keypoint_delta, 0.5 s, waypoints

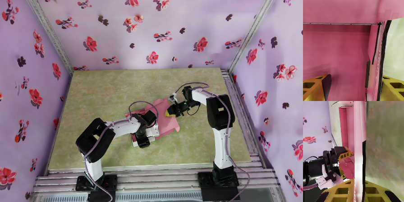R 96 910 500, -87 40 -30, 38 92 13, 2. L -40 971 372, 9 100 3, 32 0 -95, 54. Camera 986, 1 84 55, 100 -1 0

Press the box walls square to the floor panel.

R502500500501506501498498500 L500505499497500506500499498
